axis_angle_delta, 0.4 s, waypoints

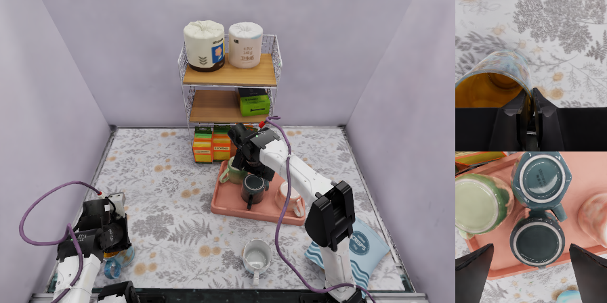R 399 -81 149, 46 -20 -86, -43 -90 -2, 90. L 169 329 105, 49 5 -87, 17 -99 4, 7. Camera -97 12 862, 64 0 -77, 0 -100 0

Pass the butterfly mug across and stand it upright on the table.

right position: -0.6 -0.5 -0.7; rotation: -0.53 0.85 0.01 2.3
left position: 0.0 0.0 0.0; rotation: -0.61 0.59 -0.53 0.5; gripper: 0.1
